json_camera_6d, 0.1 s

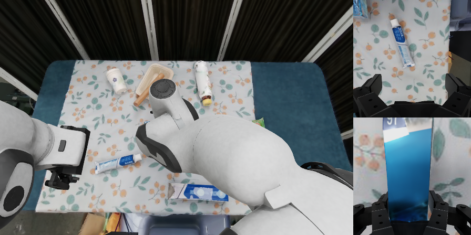R -33 46 834, 1 38 93, -1 93 -38, 48. L -262 116 539, 1 36 93, -5 93 -36, 85. Camera 847, -1 -36 -93
{"right": {"position": [-0.033, 0.046, 0.834], "rotation": [1.000, 0.002, -0.014, -0.007, 0.927, -0.375], "gripper": 0.048}, "left": {"position": [-0.262, 0.116, 0.539], "rotation": [0.999, 0.041, -0.032, -0.050, 0.931, -0.362], "gripper": 0.085}}

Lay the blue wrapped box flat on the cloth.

{"right": {"position": [-0.031, 0.050, 0.855], "rotation": [1.000, 0.001, -0.017, -0.008, 0.929, -0.371], "gripper": 0.009}, "left": {"position": [-0.262, 0.116, 0.539], "rotation": [0.999, 0.041, -0.032, -0.050, 0.931, -0.362], "gripper": 0.085}}
